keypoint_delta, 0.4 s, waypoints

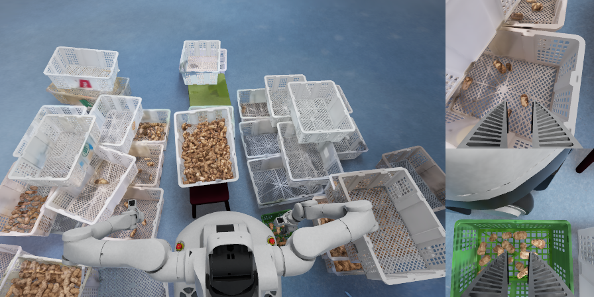R 349 1476 362, -16 99 -5, -19 2 98, 35. L -532 1423 434, -24 91 34, 96 17 21, 41. Camera 1659, 0 84 54, 100 0 0

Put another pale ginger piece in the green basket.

R500491506502501500500499509 L500500500504501501495499500
